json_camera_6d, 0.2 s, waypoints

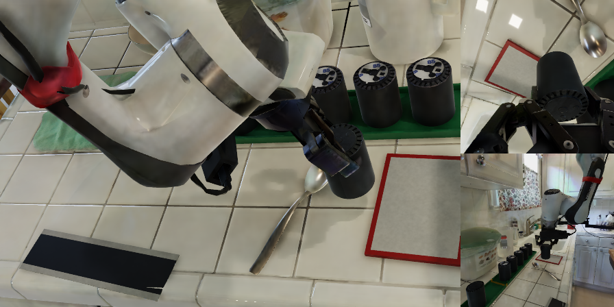R 135 -4 793, 63 46 63, -24 -66 72, 60. Camera 708, -31 -65 -70
{"arm": {"position": [0.135, -0.004, 0.793], "rotation": [-0.741, 0.599, 0.304, -0.235, -0.655, 0.718], "gripper": 0.060}}

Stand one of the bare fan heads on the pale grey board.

{"arm": {"position": [0.156, 0.014, 0.758], "rotation": [-0.754, 0.599, 0.270, -0.261, -0.650, 0.714], "gripper": 0.020}}
